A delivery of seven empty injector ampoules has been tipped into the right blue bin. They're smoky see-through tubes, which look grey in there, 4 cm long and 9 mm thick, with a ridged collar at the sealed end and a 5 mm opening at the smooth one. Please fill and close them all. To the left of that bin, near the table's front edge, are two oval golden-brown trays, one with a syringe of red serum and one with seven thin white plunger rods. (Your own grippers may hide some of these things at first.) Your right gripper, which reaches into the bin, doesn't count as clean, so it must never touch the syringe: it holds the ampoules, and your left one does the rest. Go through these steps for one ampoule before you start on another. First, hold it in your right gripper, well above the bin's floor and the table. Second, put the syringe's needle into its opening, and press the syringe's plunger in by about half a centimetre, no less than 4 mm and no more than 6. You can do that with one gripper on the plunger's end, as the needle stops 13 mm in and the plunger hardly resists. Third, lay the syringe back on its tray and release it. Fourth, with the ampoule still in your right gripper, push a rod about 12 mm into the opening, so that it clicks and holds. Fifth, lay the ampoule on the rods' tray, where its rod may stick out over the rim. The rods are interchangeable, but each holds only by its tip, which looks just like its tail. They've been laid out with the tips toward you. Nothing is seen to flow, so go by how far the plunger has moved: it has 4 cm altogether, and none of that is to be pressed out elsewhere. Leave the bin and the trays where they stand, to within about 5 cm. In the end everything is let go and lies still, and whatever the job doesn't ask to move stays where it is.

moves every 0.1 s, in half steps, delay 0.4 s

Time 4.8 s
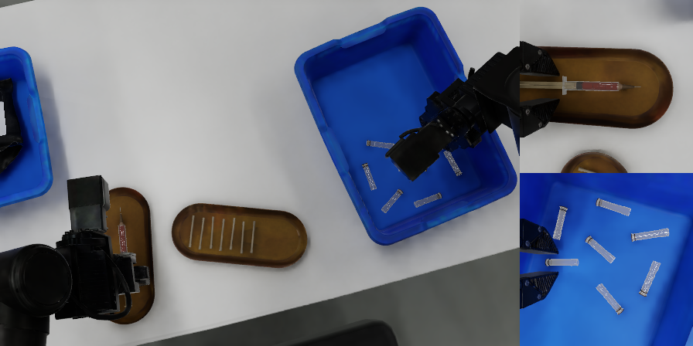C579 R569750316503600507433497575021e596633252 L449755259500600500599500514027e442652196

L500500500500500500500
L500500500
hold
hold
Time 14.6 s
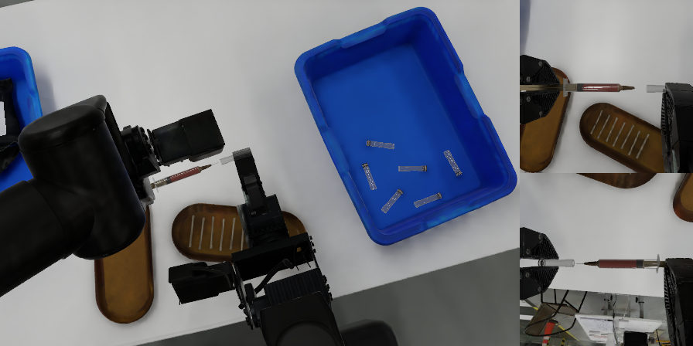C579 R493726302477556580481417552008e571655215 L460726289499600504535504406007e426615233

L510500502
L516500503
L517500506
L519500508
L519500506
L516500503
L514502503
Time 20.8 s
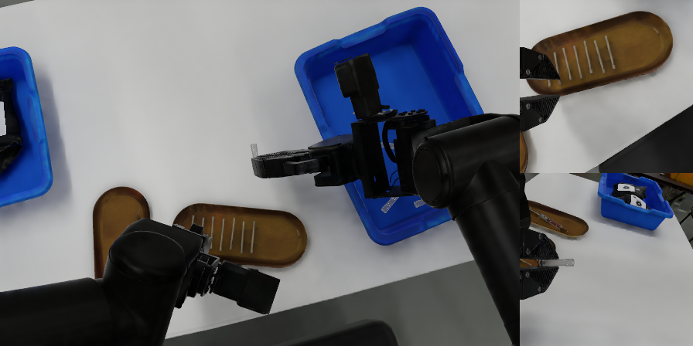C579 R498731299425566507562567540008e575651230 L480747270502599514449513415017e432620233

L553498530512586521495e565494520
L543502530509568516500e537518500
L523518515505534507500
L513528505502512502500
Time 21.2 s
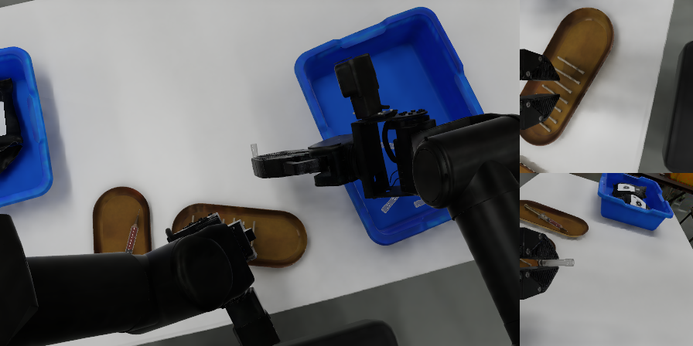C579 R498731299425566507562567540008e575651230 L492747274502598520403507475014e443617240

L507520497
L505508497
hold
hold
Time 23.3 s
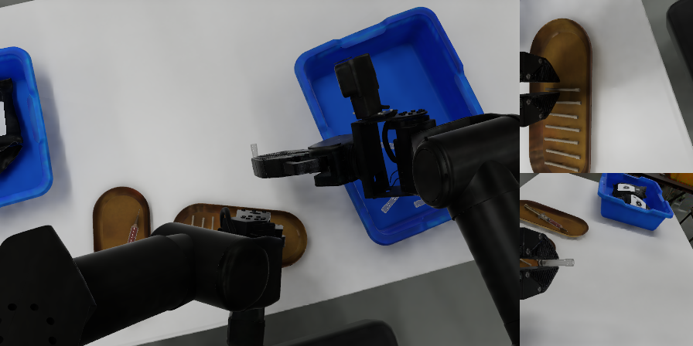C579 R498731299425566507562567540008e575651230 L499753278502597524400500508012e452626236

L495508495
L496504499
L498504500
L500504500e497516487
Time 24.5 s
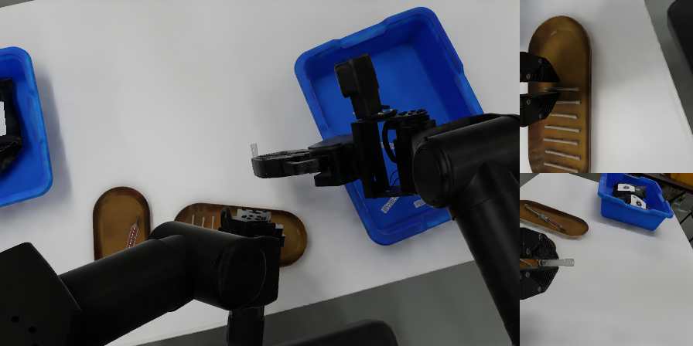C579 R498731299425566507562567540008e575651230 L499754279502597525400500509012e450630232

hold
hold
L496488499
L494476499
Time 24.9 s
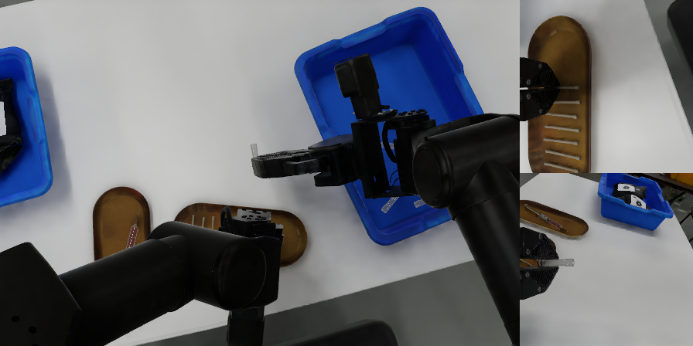C579 R498731299425566507562567540008e575651230 L499754279502597525400500509002e450630232

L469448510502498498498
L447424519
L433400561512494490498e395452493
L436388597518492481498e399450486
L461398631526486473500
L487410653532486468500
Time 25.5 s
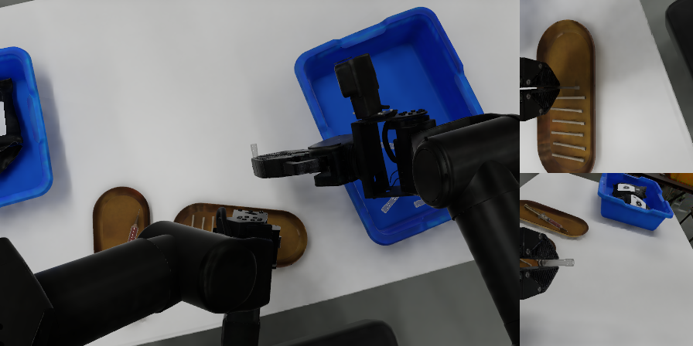C579 R498731299425566507562567540008e575651230 L495745279502597525400500509002e441626233

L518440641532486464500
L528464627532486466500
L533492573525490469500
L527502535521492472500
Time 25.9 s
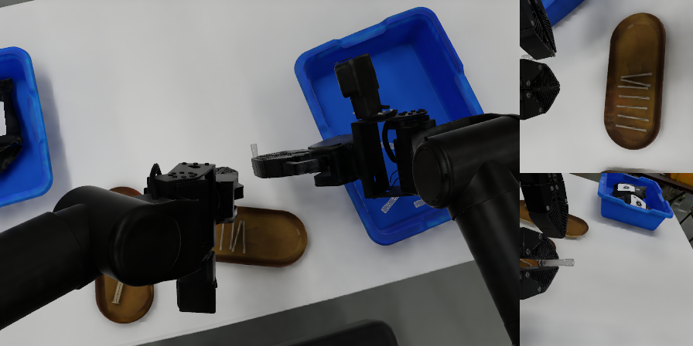C579 R498731299425566507562567540008e575651230 L489728298515591539401515505000e429619232

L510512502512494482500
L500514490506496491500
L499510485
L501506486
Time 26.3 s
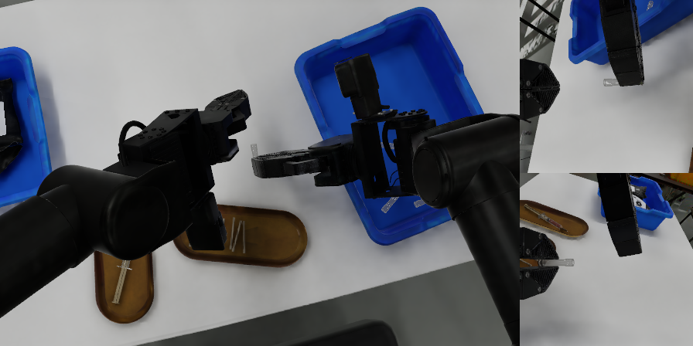C579 R498731299425566507562567540008e575651230 L496719321534572560408539504000e430622231

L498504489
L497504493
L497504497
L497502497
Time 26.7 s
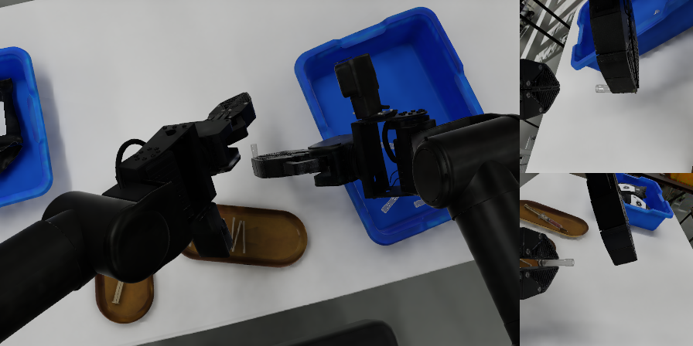C579 R498731299425566507562567540008e575651230 L496721319535569563410543503000e430625228

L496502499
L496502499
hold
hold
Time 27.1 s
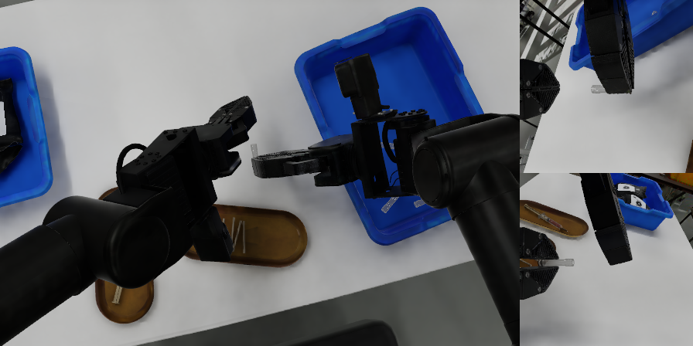C579 R498731299425566507562567540008e575651230 L496722319535569563410543503000e430626227

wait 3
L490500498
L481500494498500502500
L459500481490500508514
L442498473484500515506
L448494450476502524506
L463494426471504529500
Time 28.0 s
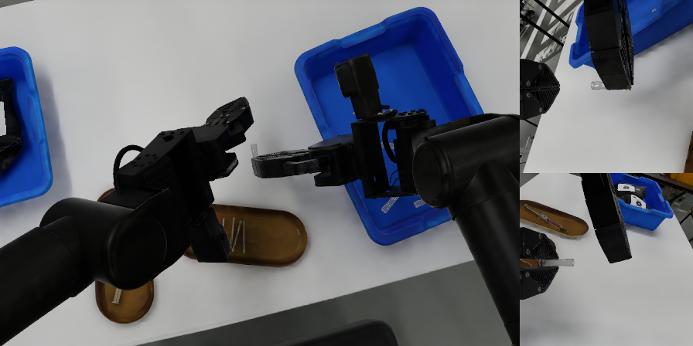C579 R498731299425566507562567540008e575651230 L495722318535570563410543503000e428625227

L501502402469506530500
L520512388467506530500
L542538382466508525505
L542556392470506526505e555538510
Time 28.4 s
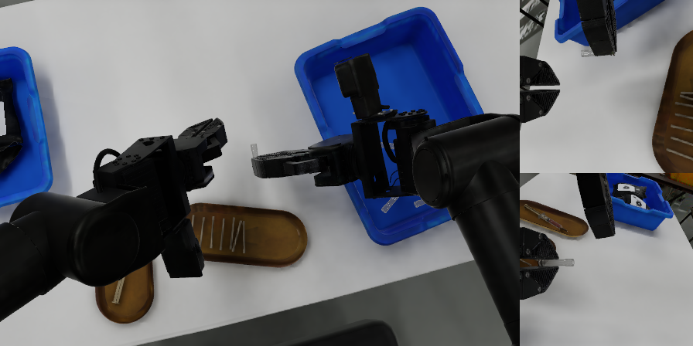C579 R498731299425566507562567540008e575651230 L485723309525582551405530498005e423621227

L542576419477504520505e569552505
L548586441482504508500
L537582471491502504500
L533574491
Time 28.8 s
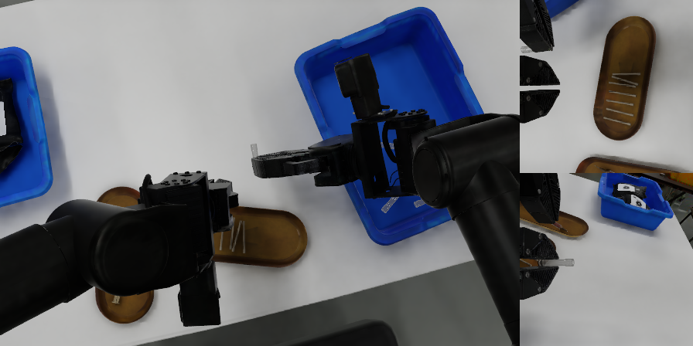C579 R498731299425566507562567540008e575651230 L486730285503596528400504496008e428621230

L521552496
L513532495
L507514497
L504504499
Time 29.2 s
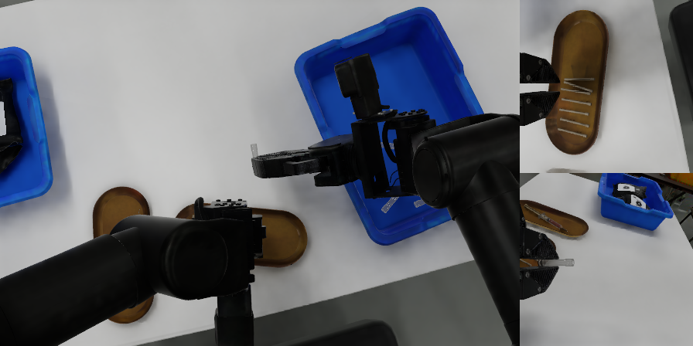C579 R498731299425566507562567540008e575651230 L492744279499598521400500497010e438628230

L504500501
L504500501
L504500499
L506498499
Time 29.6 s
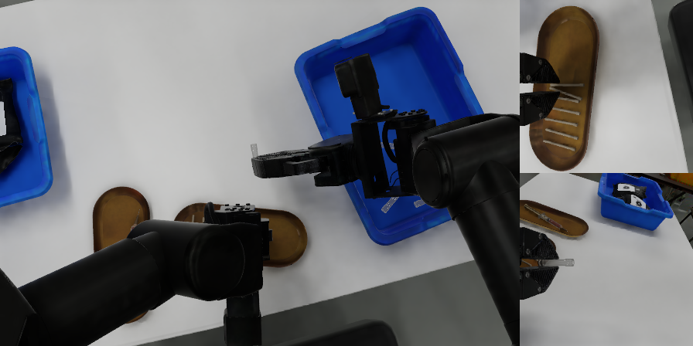C579 R498731299425566507562567540008e575651230 L494750278499598521400500497010e444631230

L504500499
hold
hold
hold
hold
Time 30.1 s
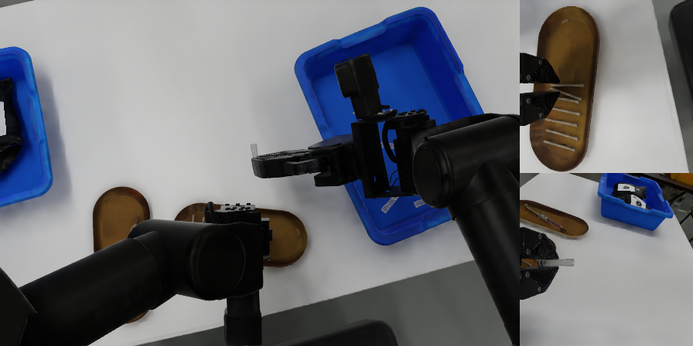C579 R498731299425566507562567540008e575651230 L494750278499598521400500497010e444631230

L502506500
L504510501
L504510499500498500500
L502512498
L500514500
L500510502
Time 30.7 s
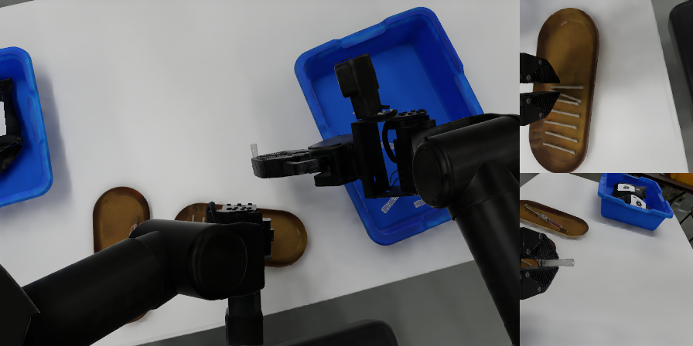C579 R498731299425566507562567540008e575651230 L495751278499598521400500497010e445632230

L500506500
Le504510491
L500502502e502512490
L498504500
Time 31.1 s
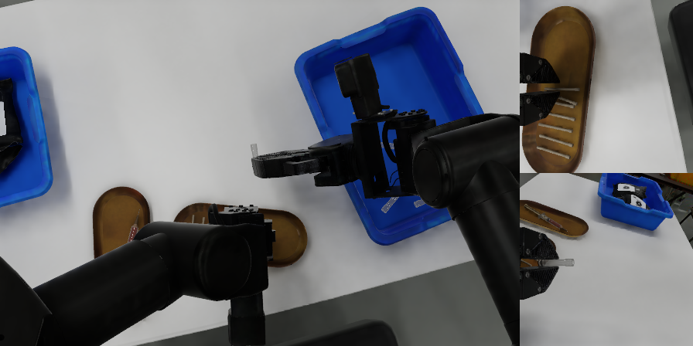C579 R498731299425566507562567540008e575651230 L495753278499598521400500496010e447633229

L494506499
L496504501
L500502502
L502502502
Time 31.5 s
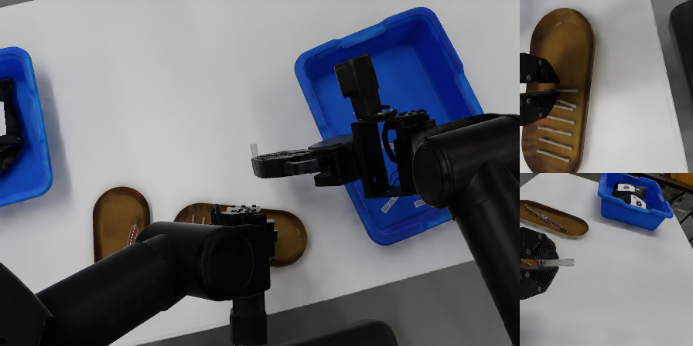C579 R498731299425566507562567540008e575651230 L496754278499598521400500496010e448634228

L500500500
hold
hold
hold
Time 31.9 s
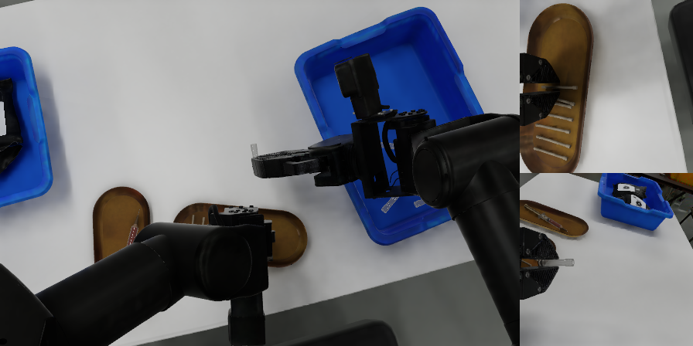C579 R498731299425566507562567540008e575651230 L495754278499598521400500496010e448634228

L500500500500500500490
L498500500500500500490
L500500500500500500494
hold
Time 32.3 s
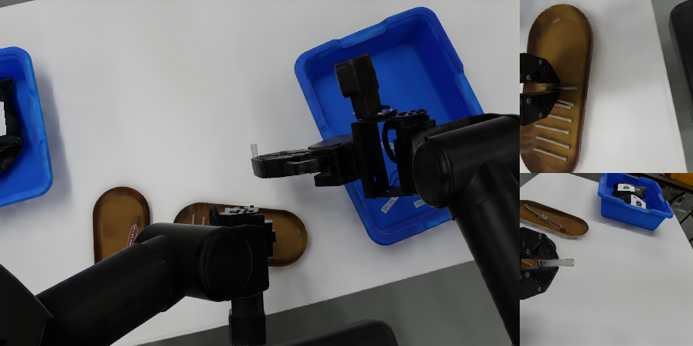C579 R498731299425566507562567540008e575651230 L495754278499598521400500496010e448634228

hold
hold
L498488500
L496478499
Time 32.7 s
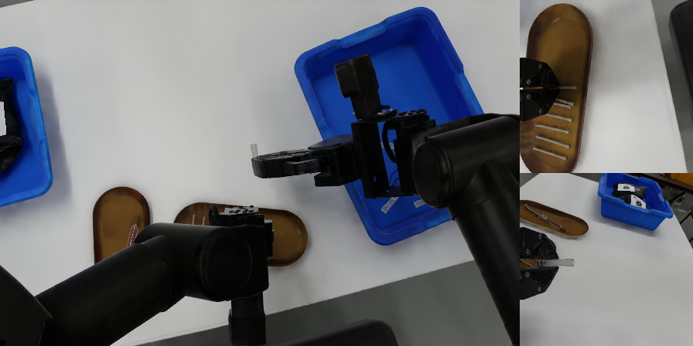C579 R498731299425566507562567540008e575651230 L495754278499598521400500496002e447634228

L483448513
L468422526503498497498
L454398568515498489498
L448390597520498482498
L459396632528496475498
L471404653535496471498e460470497
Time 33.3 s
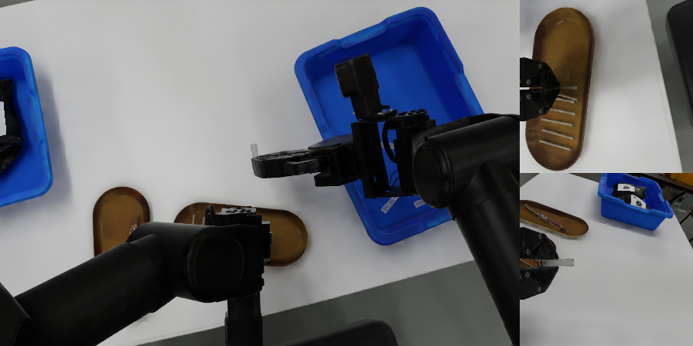C579 R498731299425566507562567540008e575651230 L493746278500598521400501496003e440630228

L502434642537496469498e491496496
L525462620534494466498
L546490571527496471498
L548498543524498476498
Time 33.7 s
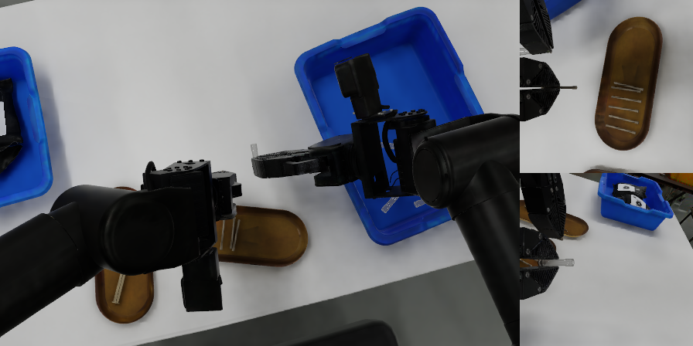C579 R498731299425566507562567540008e575651230 L487726302517591538402519498003e428623229

L537506510514500483498
L520508494508498492498
L508504492
L505506489
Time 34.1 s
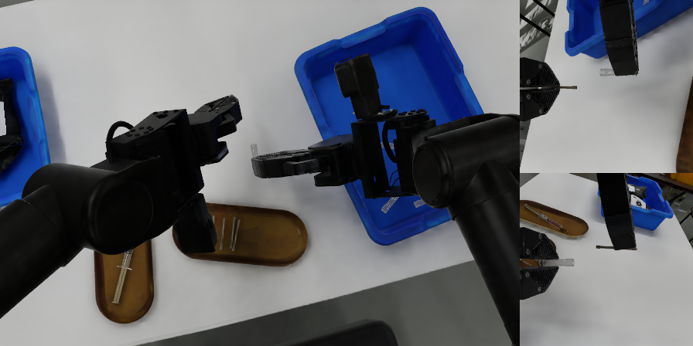C579 R498731299425566507562567540008e575651230 L493721320533575557408539502003e429625228

L501502494
L501500496
hold
hold
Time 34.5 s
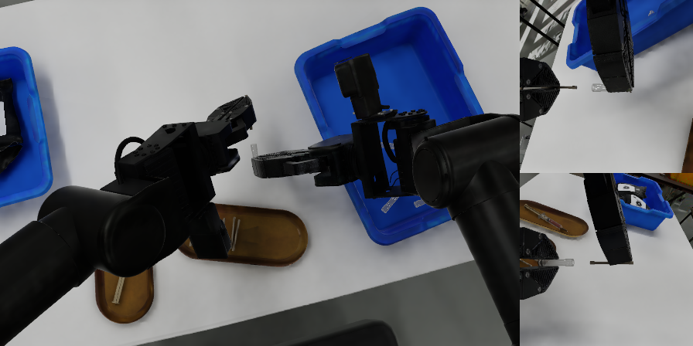C579 R498731299425566507562567540008e575651230 L496722318536572560410543503003e430628226

hold
hold
L500500498
L501502494
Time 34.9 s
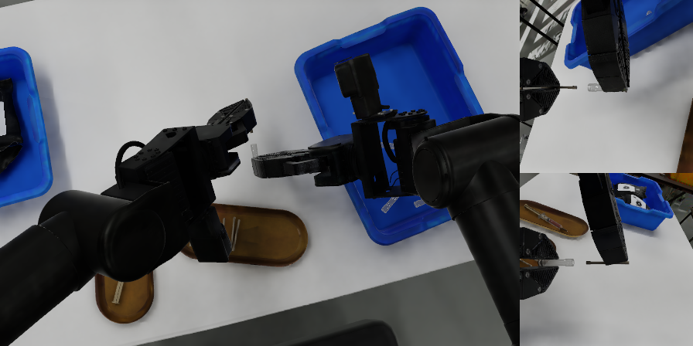C579 R498731299425566507562567540008e575651230 L496722318536572560410543503003e430629225

L503508484
L506510475
L502510480
L500506490
L500500498
hold
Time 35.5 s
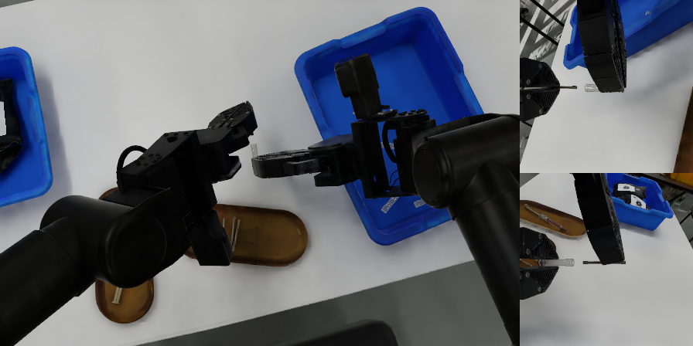C579 R498731299425566507562567540008e575651230 L497723315535571560409542503003e429629224

L500500498
hold
L500502498
hold
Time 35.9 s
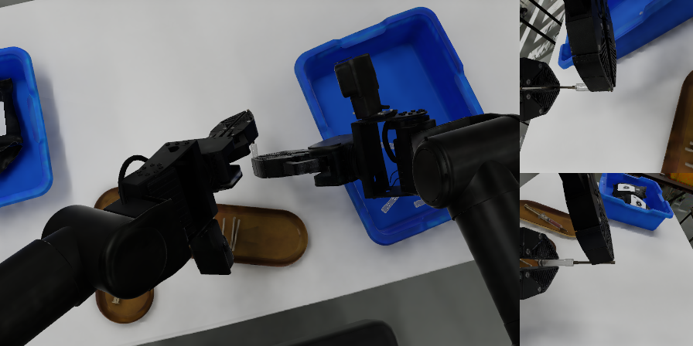C579 R498731299425566507562567540008e575651230 L497724314535572560410543503003e429630223

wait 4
L501502494
L502502492
L502504490
L502504490
L500504490
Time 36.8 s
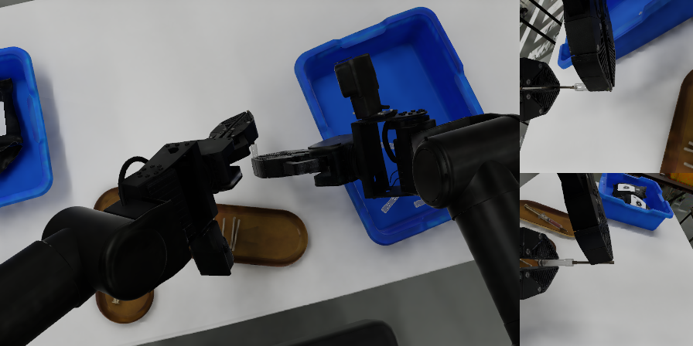C579 R498731299425566507562567540008e575651230 L497724314535571560410543503003e428630223

L501504488
L502504490
L502504492
L501504494
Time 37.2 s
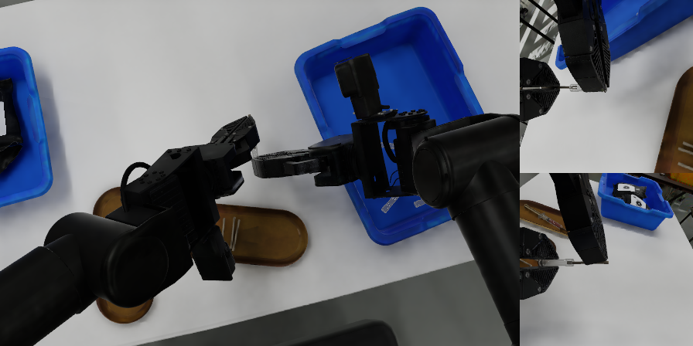C579 R498731299425566507562567540008e575651230 L497725312535571560410542503003e428630222

L501504494
L501502494
L501502494
L501502496
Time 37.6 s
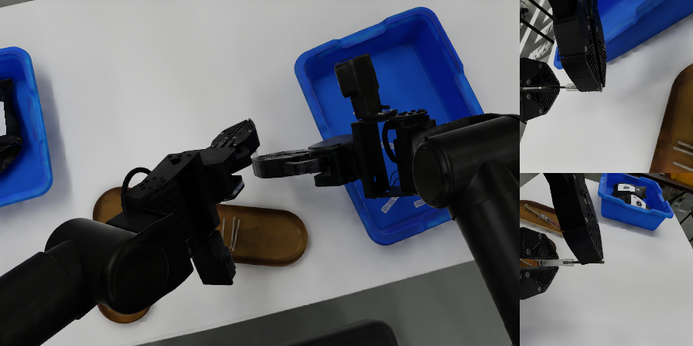C579 R498731299425566507562567539008e575651230 L497725311535571561410543503003e428631221

L503502497
L503502497
L501502496
L501502496498502498525
L503502497498500498525
L496498499500500500520
L493488505502498500508
Re519494508 L483476492497494497500
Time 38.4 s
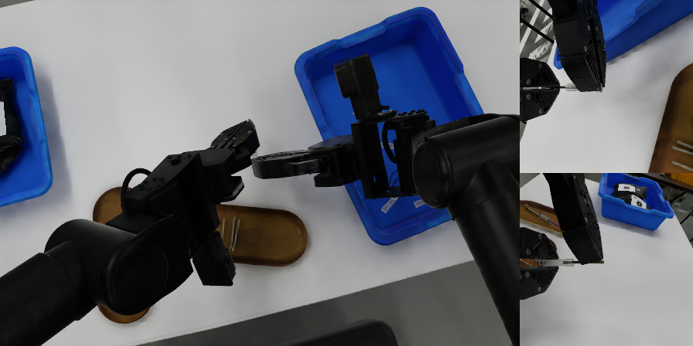C579 R498731299425566507562567540008e575651230 L498725310536571560410543503006e427631221

Re522494511 L475466482493490492500
R508506500 L457466472480470481500
L445474461465450474500
R495498497 L437486451456432468500
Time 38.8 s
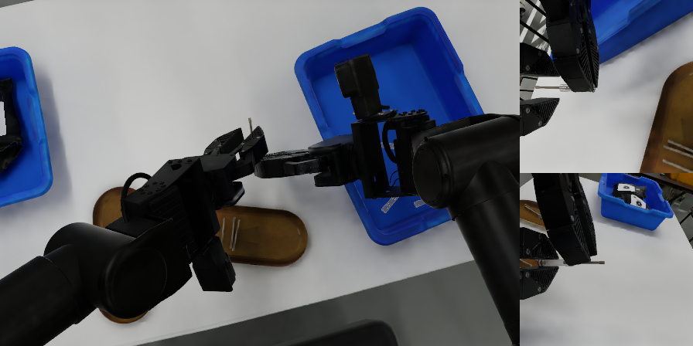C579 R498730299425565507562568539008e575651230 L497725308536572559410543502025e426631220

R497500497 L434494445451422463500
Re519494508 L434500438448414464500
Re520494511 L434502438450412468500
R508504500503502497493 L442500438455410472500
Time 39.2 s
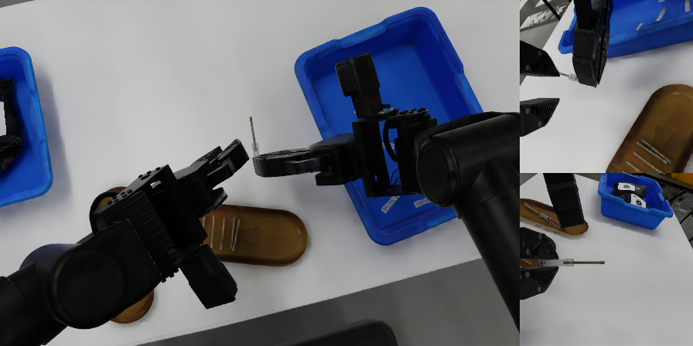C579 R499731299425566507562567540008e578651231 L488720300530580552425553462026e417630212

R503500495 L440500438456406476500e517540442
R508498465501518486493 L444500437458404478500e531544453
R519502443503532470493 L448502437461402481500
R521518396487540456493e462530363 L452512438464402488500
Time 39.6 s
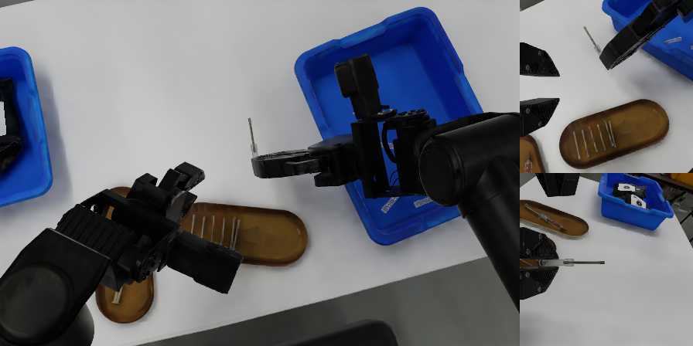C579 R499731300426566508563566540008e579651229 L474720287521591537479541411026e415635200

R529540369472548443493e437518378 L451520442467402491500
R526564381462544439493e451508442 L453552443470400496500
R523586386454540437493e460502493 L447582443471398502500
R517588414463526453493 L463604445475416501500
